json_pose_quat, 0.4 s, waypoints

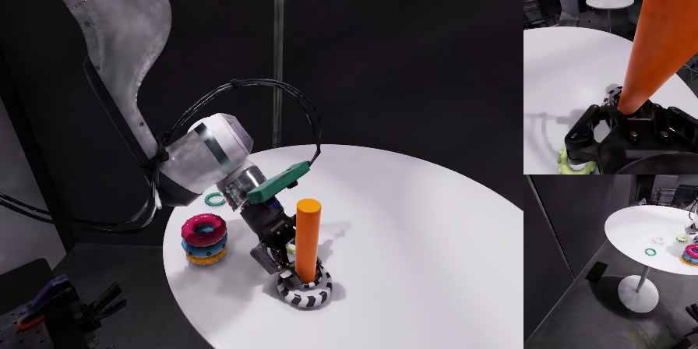R 535 -241 41, 8 -76 -64, -99 -11 0, 59. Camera 189 -489 481, 60 63 -48, 72 -70 -2
{"arm": {"position": [0.535, -0.241, 0.041], "rotation": [0.284, 0.674, -0.605, 0.316], "gripper": 0.059}}

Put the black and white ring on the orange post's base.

{"arm": {"position": [0.533, -0.229, 0.050], "rotation": [0.285, 0.675, -0.605, 0.312], "gripper": 0.080}}
